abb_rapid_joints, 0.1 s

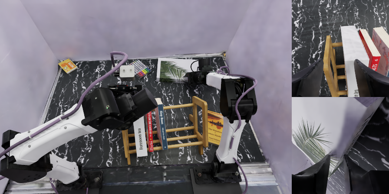R joints 0 121 79 -9 -5 85, 526 -252 43, 63 9 -77, -77 -9 -64, 21. L joints -70 86 102 -78 -53 -55, 210 66 318, 84 1 -54, 0 -100 -3, 50. Camera -119 4 830, 56 -1 -83, -4 -100 -2
T_ROB_R: MoveAbsJ [-0.1,120.7,79.0,-9.2,-5.4,85.5], vmax, fine, tool0;
T_ROB_R: g_MoveTo 21.2;
T_ROB_L: MoveAbsJ [-70.3,86.5,101.6,-78.1,-52.8,-55.5], vmax, fine, tool0;
T_ROB_L: g_MoveTo 49.8;

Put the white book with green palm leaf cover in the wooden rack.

T_ROB_R: MoveAbsJ [-2.4,126.8,77.8,7.4,-6.6,85.0], vmax, fine, tool0;
T_ROB_R: g_MoveTo 19.9;
T_ROB_L: MoveAbsJ [-63.8,81.2,102.3,-73.4,-42.7,-41.1], vmax, fine, tool0;
T_ROB_L: g_MoveTo 48.9;
